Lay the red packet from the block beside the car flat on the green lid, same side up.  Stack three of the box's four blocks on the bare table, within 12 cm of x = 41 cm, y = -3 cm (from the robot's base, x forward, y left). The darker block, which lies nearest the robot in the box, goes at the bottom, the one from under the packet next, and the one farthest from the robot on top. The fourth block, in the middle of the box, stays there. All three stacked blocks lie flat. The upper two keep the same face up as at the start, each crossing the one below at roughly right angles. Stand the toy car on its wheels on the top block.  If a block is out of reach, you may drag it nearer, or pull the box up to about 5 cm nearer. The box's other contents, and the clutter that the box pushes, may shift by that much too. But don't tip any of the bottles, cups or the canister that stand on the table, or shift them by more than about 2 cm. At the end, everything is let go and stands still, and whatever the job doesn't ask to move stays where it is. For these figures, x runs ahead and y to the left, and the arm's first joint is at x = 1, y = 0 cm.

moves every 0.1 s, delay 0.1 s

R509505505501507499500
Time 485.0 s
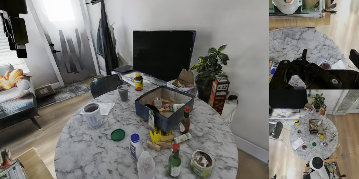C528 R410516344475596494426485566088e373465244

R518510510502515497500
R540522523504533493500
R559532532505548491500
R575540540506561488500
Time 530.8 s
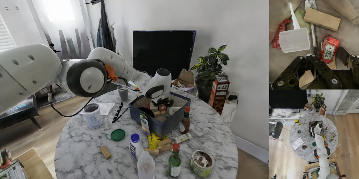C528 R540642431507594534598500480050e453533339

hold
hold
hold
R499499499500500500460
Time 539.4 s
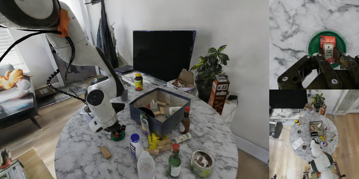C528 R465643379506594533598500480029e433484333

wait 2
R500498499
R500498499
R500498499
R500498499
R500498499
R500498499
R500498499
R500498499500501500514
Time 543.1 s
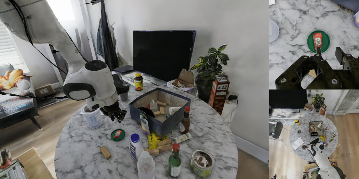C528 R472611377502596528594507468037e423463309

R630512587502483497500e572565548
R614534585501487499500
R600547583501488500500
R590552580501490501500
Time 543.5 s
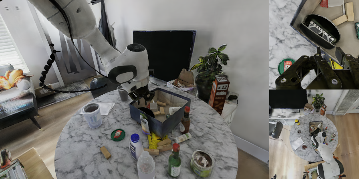C528 R507604399503595532598503483037e437474316

R587552577501492501500
R578549569501494500500
R571546561501495499500
R557542551501497498500
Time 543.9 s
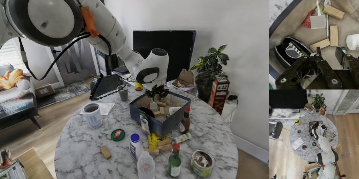C528 R530613418501594535599502490037e451496327

R545540542
R530538531499499498500
R520536523
R504530509
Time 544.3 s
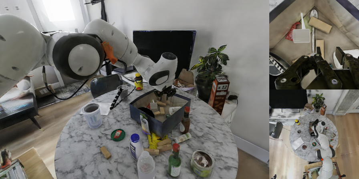C528 R542620429502593537600500493037e457515332

R492525497496500501500
R490519494496500501500
R492515494496500501500
R493514494497500500500
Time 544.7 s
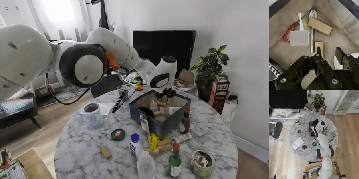C528 R542623430502593537600500494037e457520333

R494513494497500500500
R494513494497500500500
R493513494497500501500
R495511495497500500500
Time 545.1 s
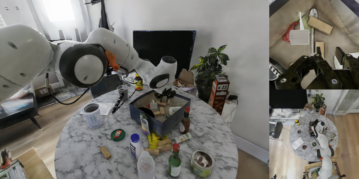C528 R542624430502593536600500494037e457520333

R497508497
R499504499
hold
hold
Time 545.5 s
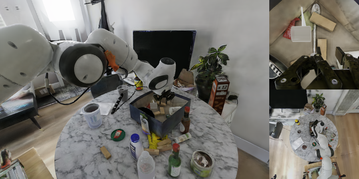C528 R540627429502594534600500494037e457520334

hold
hold
hold
hold
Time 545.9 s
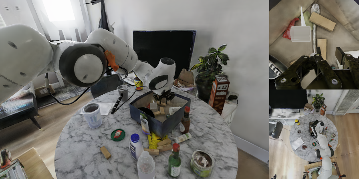C528 R540627428502594534600500494037e457520334

hold
R500508503
R500516506
R501522508
R502526510
R505526512502500499500
R507524513
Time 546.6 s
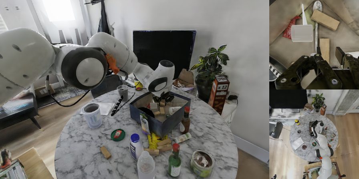C528 R539631429502594533600500494037e457523334

R508521513
R508518513
R507516512
R506516511
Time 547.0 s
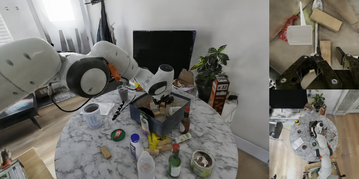C528 R540636430502594533600500494037e457529335

R504515508
R502514506
R499511503
R498507501500500501500
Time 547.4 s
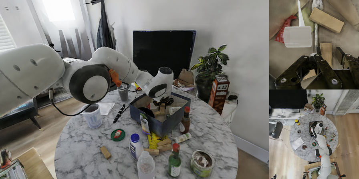C528 R540640431503594534600499494037e457533336

R499504502
R499503502
R500503502
R500503502
R500503502
R500503502
R500503502
R500502502
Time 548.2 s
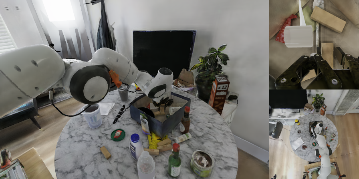C528 R539641431502594534600500493037e457534336

R501502502
hold
hold
hold
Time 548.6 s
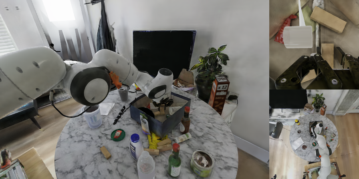C528 R539642432502594534600500493037e457535336

hold
hold
hold
hold
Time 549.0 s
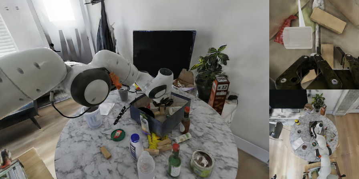C528 R540642432502594534600500494037e457536336

hold
R499499499500500500463
R499499499500500500463
R499500499500500500466
R499500499500500500476
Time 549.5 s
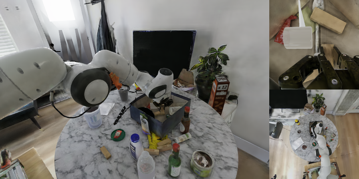C528 R540642432502594534600500494024e457536336

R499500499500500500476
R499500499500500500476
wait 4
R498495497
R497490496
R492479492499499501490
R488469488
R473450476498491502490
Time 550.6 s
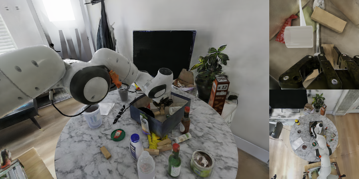C528 R539640432502594533600500493024e456532335

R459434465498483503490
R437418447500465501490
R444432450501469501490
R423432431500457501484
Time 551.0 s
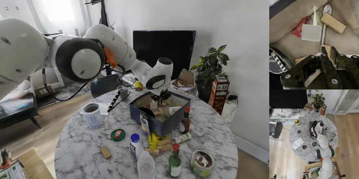C528 R534622428498594535599498510012e456513331

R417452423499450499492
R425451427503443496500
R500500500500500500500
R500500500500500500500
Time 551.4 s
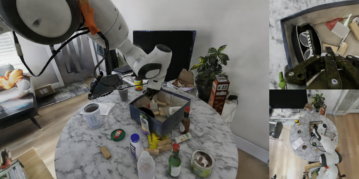C528 R516606413484593533586496551000e453489319

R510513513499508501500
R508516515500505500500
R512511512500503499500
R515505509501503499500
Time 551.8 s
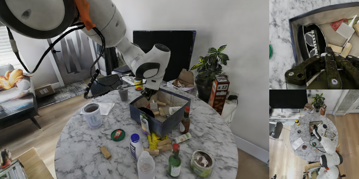C528 R513607412483593532586498551000e452487318

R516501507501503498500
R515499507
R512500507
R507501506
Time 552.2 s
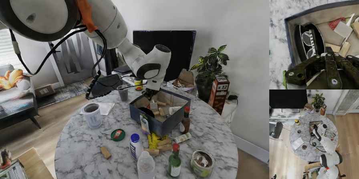C528 R516607413485593533587497549000e452488319

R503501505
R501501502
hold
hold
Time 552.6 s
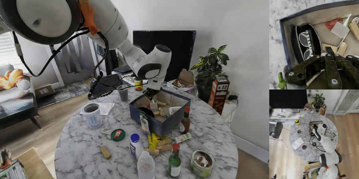C528 R517608415486593533587496548000e453490320

hold
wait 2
R508505504499492498540
R518510509497485496540
R530521513494467490540
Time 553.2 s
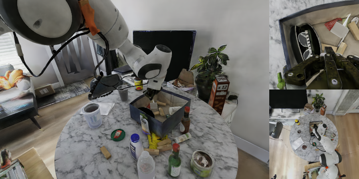C528 R518608415486593533587495550008e453491321

R538530515492452485540
R540535515490444481540
R539537515490442480540
R534533513490447481540
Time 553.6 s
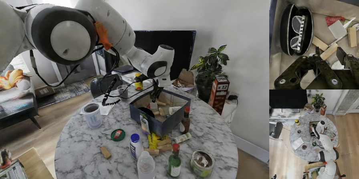C528 R526614419489597521557489581046e456502326

R530528511491452483537
R525523508492461485528
R522520505492468487518
R519518503493476490509
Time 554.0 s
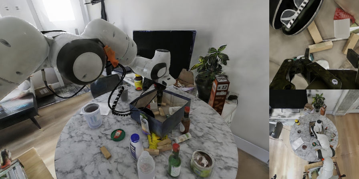C528 R533622423499599511514489598084e457516332

R517518503494482492500
R510516496495490495500
R503515490495496498500
R501510488496498499500
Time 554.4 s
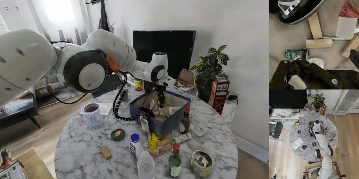C528 R535627425505600508500492600088e457522335

R503505490497498499500
R503502492497498499500
R502501493497498499500
R502501493497498499500
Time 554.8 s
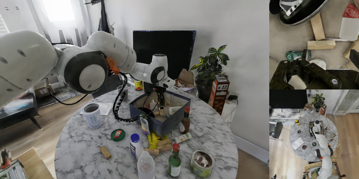C528 R535628424505600507500493600088e457523335

R502501493497498499500
R502501493498498499500
R500501495
R499501496
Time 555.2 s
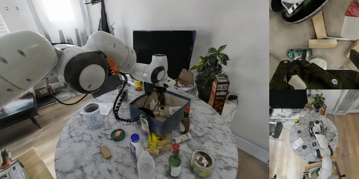C528 R536629423506600505498495600088e457523335

R498501497
R498501498
R499500498
hold
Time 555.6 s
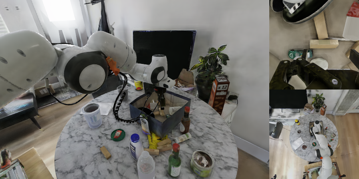C528 R536629422506600505498496600088e457523335

R500498499
R500498499
R500498499
R500498499
R500498499
R499498500
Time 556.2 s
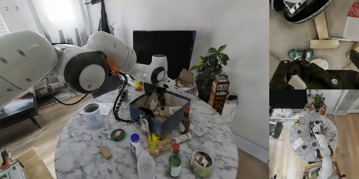C528 R536629422506600504497496600088e457523335

R499498500
R499498501
R499499501
hold
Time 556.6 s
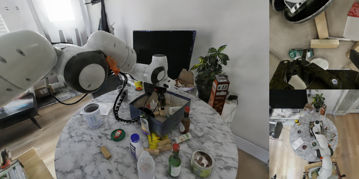C528 R536629422506600504497496600088e457523335

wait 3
R501509502
R502517503
R503524504
R505530506
R508530509
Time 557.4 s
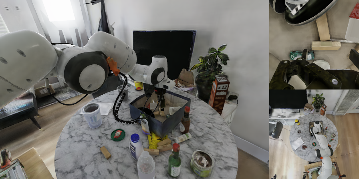C528 R535631421505600504497497600088e457524335

R510528511502500498500
R510526512502500498500
R509524512502500498500
R507521511
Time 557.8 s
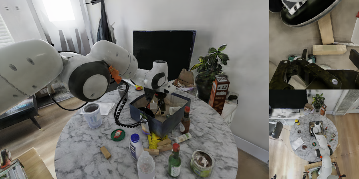C528 R536638421505600504498496600088e457530335

R504519509
R502515506
R500511505500500499500
R501508506
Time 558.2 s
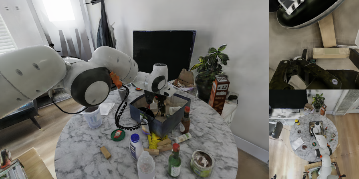C528 R536642421505600504498496600088e457534335

R502507506
R502507506
R502507506
R502507506
R502507506
R503505506
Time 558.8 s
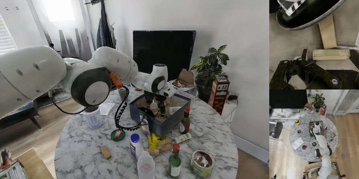C528 R535643421504600504498497600088e457535335

R506501506
R508497505
R508494504
R505494502
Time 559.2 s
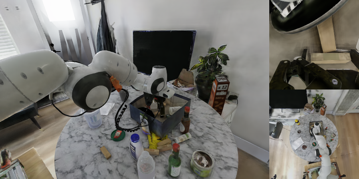C528 R536645422505600504497496600088e456538336

R502495500
R500498499
R498500499
R498501499
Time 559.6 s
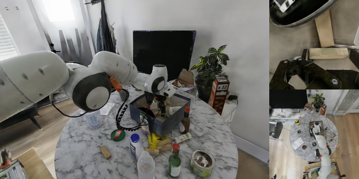C528 R537643423506600504497496600088e456538336

R498501499
R498500499
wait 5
R499500499500500500460
R499499500500500500460
R500499500500500500460
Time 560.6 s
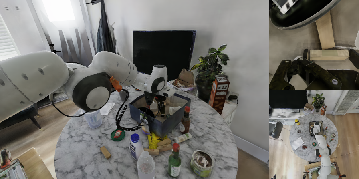C528 R536644422506600504498496600080e456538336

R500498500501500500460
R500499500500500500460
R500498500500500500460
hold
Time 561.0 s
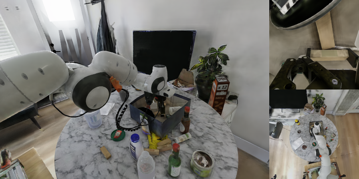C528 R536644422506600504498496600075e456538336

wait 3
R499495499
R498491497
R493481492
R489473487499500501490
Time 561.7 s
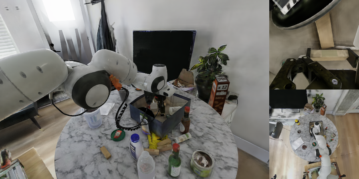C528 R536642422506600504497496600075e456535336

R477460474498501502490
R475462472498501502490
R462450459497502502490
R451444447498506500490
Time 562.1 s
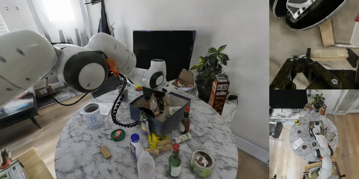C528 R533633419506600503497497600074e456520334

R451451448498507499490
R432452429497510500490
R429482430495508502490
R428489434495513500490
